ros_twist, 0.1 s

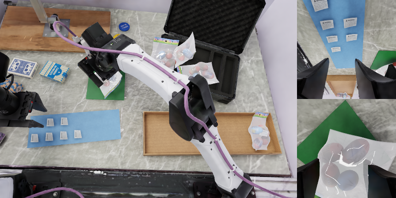R 395 105 42, 30 36 -88, 76 -65 -1, 67. L 210 275 104, -1 -7 -100, 100 -2 -1, 46. Camera 13 4 707, 41 -9 -91, 0 -100 9

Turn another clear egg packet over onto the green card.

right_twist: {linear: {x: -0.004, y: -0.002, z: 0.008}, angular: {x: 0.00, y: 0.00, z: 0.00}}
right_gripper: {position: 0.061}
left_twist: {linear: {x: 0.000, y: 0.000, z: 0.000}, angular: {x: 0.00, y: 0.00, z: 0.00}}
left_gripper: {position: 0.046}
